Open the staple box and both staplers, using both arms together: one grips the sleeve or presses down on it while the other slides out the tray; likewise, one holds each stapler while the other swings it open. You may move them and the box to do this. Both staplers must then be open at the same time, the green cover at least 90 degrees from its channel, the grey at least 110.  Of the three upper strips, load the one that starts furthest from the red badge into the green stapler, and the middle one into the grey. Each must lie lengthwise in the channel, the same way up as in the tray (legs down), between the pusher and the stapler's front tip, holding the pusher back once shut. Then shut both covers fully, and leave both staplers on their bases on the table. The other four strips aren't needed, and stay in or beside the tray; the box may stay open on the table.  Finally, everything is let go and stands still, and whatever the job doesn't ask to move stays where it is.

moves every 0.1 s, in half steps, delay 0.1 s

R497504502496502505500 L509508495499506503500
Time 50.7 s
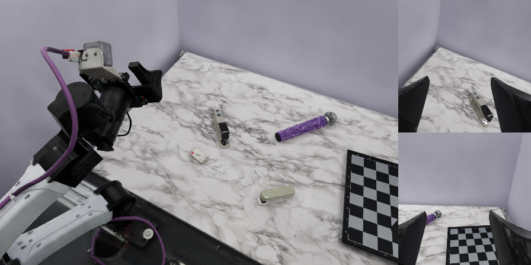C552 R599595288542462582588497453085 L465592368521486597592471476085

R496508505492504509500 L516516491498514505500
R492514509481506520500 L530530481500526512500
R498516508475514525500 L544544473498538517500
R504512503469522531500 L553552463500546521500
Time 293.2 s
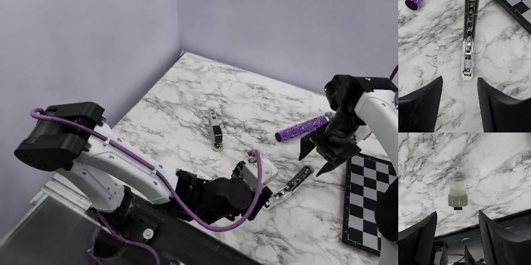C552 R575651337500600497550497414056 L538654319581533549552499415048

L525548491520506482500
L522530494512502480500
L521518500507500480500
L514518504505498484500
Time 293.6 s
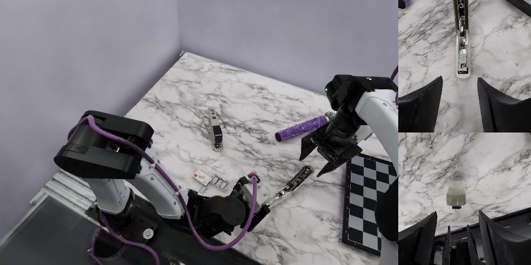C552 R575651337500600497550497414056 L540664318584527548549502413048

L509520504505498488500
L505514504505498493500
L503514505504498495500
L501514506504498495500
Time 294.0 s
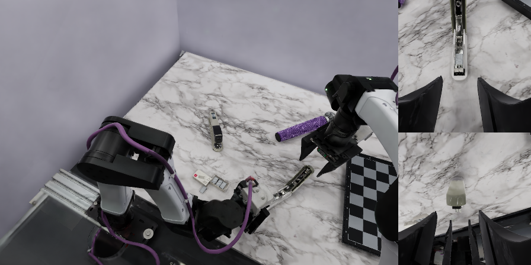C552 R575651337500600497550497414056 L541666318585525547549500413048

L498522505505498497500
L497530506505498502500
L497528506505498502500
L498520505506498499500
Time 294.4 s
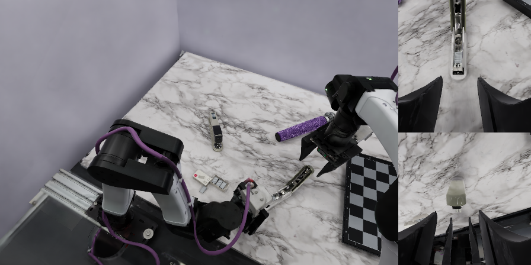C552 R575651337500600497550497414056 L541669318585524547549500413048

L498514505506498499500
L497512504506498499500
L497508506504496500500
L497508506505496502500
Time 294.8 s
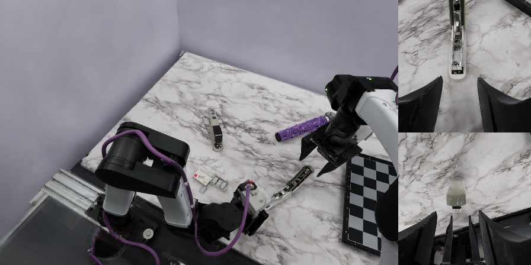C552 R575651337500600497550497414056 L542669318585523547549499413048

L495510507505496502500
L495510507505498502500
L496510505
L497506504
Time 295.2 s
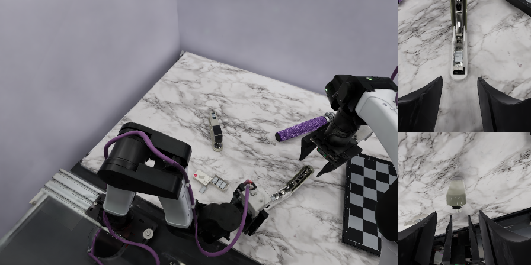C552 R575651337500600497550497414056 L541670318584523549550501413048

hold
hold
hold
hold
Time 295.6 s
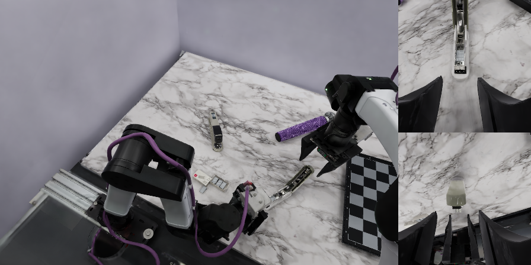C552 R575651337500600497550497414056 L541670319584522549550502413048

hold
hold
L507516505
L517528509
L517526506
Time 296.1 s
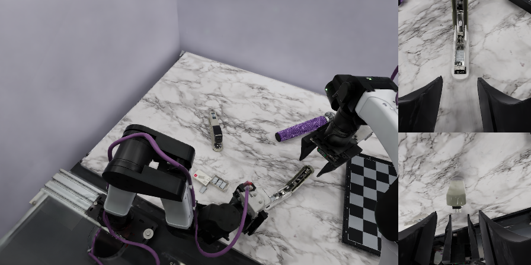C552 R575651337500600497550497414056 L541672319584523549550503413048

L528516509
L542494509498502492500
L546492508498502492500
L543496508496502493500
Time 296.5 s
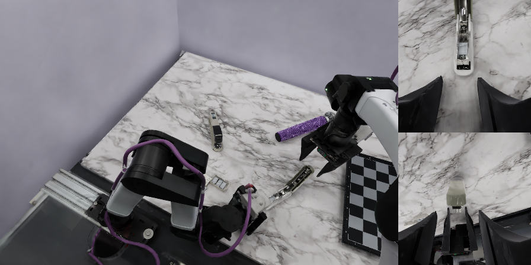C552 R575651337500600497550497414056 L542676321583524550551504414048

L535496501497504495500
L531496501498504497500
L531496503
L532496505
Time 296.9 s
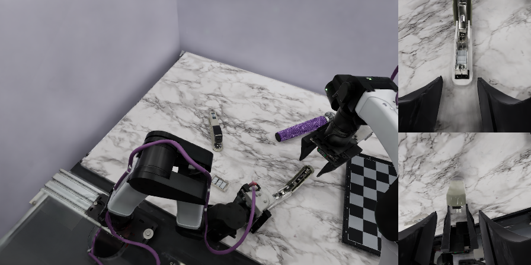C552 R575651337500600497550497414056 L545676322583523550551503414047

L536496507
L530498504
L523498501
L519500496
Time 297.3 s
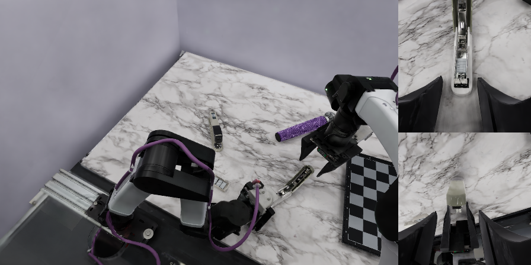C552 R575651337500600497550497414056 L547676323583522550551503414047

L517500497
L517498497
L517498497
L515500498
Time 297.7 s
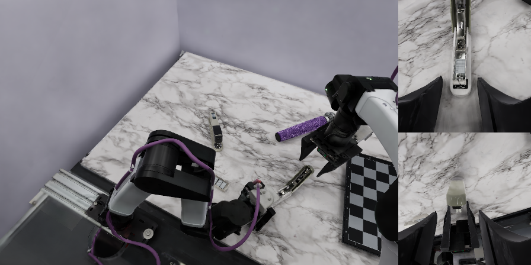C552 R575651337500600497550497414056 L548676323584522550550502414047

L509500500
hold
hold
hold
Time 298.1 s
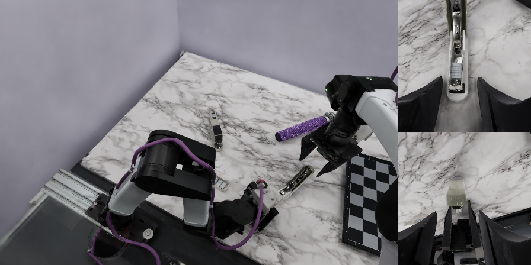C552 R575651337500600497550497414056 L549676323584523549549502413047

hold
hold
L500498500499500498460
L500498500499500498460
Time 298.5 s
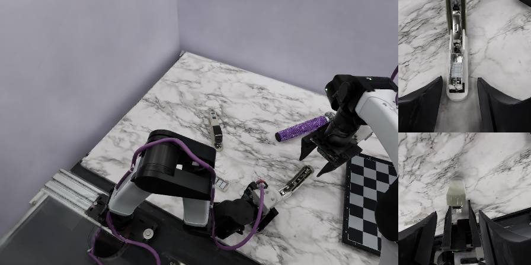C552 R575651337500600497550497414056 L549676323584523549549502413037

L500498500499500498463
L500498500499500498472
L500498500499500498472
L500498500499500498472
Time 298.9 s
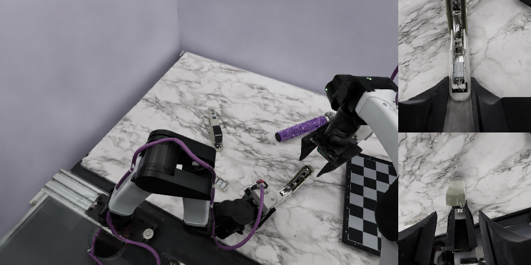C552 R575651337501600498550498414056 L549676323584523549549502413029

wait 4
R498516501
R498530501
R498530501
R500540496
R499540494
R499542494
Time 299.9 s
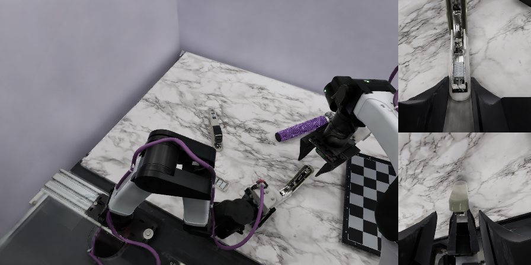C552 R575654338501600499550499414056 L549676323584523548549502413029

R498538492
R499534494
R500534491
R499536489
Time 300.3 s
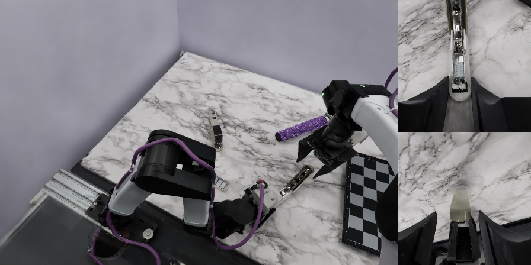C552 R575657339501600499550499414056 L549676323584523548549502413029

R499538489
R499534489
R499528489
R499524489
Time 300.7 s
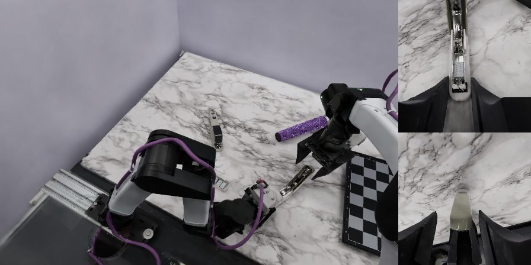C552 R575659339501600500550499414056 L550676323584523548549502413029

R499522487
R498522485494500501500
R499520487494500501494
R500512491496500500494
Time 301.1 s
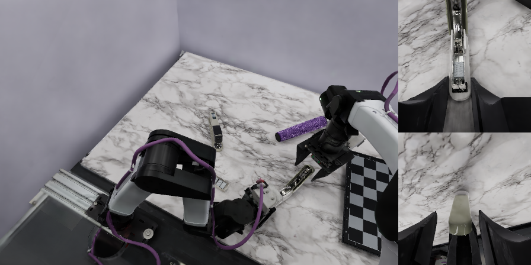C552 R574661337500600498550498414055 L550676323584523548549502413029

R499502498500500500488
R500500500500500500488
R500500500500500500488
R500500500500500500488
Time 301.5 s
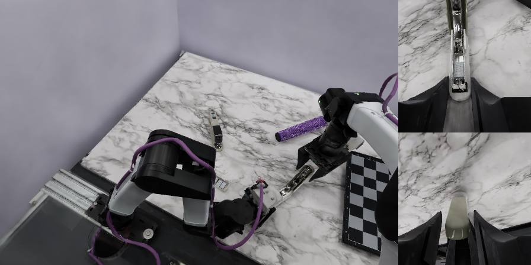C552 R574662337500600497550498414039 L549676323584523548549502413029

R499500498500500500488
R500500500500500500488
R500500500500500500488
R500498500500500500488
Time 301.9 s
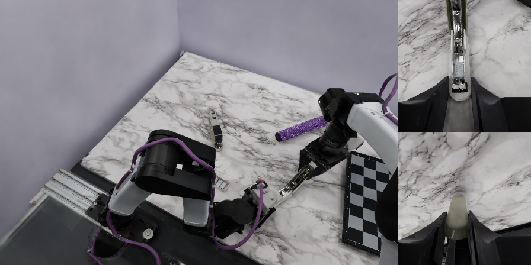C552 R574662337500600497550498414029 L549676323584523548549502413029

R500498500500500500494
R500498500500500500494
R500498500500500500494
R500500500500500500504
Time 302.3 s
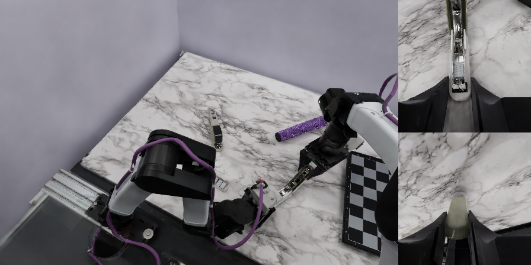C552 R574662337500600497550498414028 L549676323584523548549502413029

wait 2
R496496497
R493494495
R486490492
R480486488
R473484485
R468480479
R461480476
R455478473
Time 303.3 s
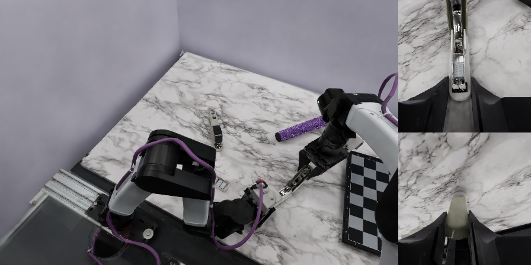C552 R574661337503600499550498413029 L549676323584523548549502413029

R448480469
R445482467497500506500
R441486464495498507500
R438488464496498509505
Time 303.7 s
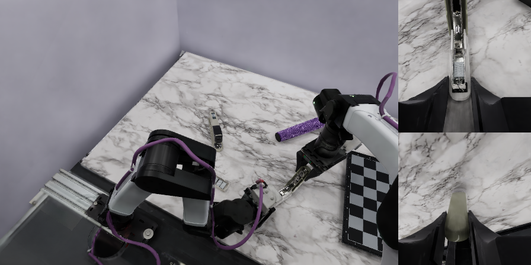C552 R571660335505600500548498413029 L549676323584523549550502413029

R437494462494496510500
R435498463494496510500
R438502464494496510500
R441506464494496510500
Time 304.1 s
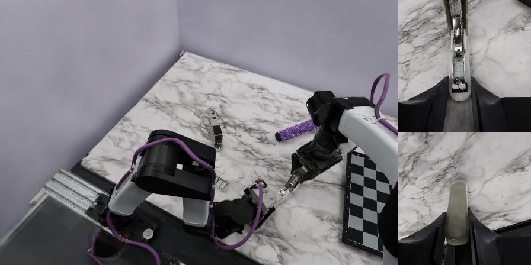C552 R566660333505600501548498412029 L549676323584523549550501413029

R444512465494496510500
R446514466493496508500
R447520468493494508500
R450522468493496508500
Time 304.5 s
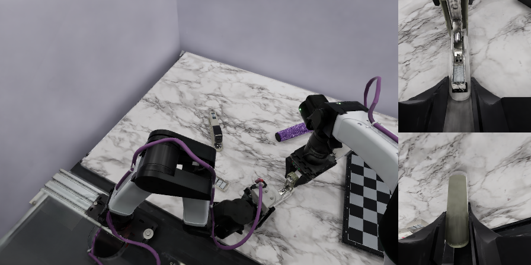C552 R562661331504600501549498413029 L549676323584523549550501413029

R454524471493496508500
R458526475495498507500
R465526478497498506500
R468526479
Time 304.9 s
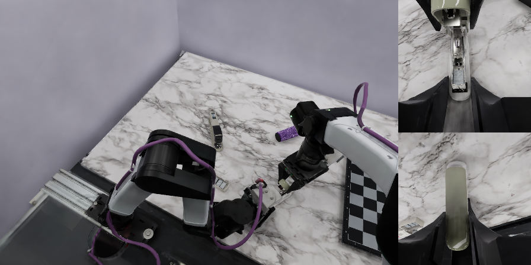C552 R558664328502600499549498413029 L549676323584523549550502413029

R471528482
R473528485
R476528486
R479528487
